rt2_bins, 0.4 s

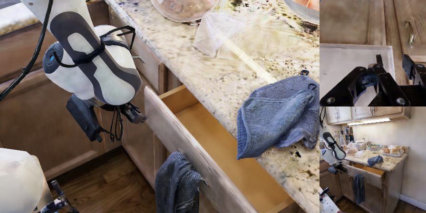R 417 302 -134, 56 4 -83, -12 99 -3, 36. Camera 114 -431 755, 30 60 -74, 89 -45 0

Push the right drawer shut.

0 152 114 129 127 128 128 150
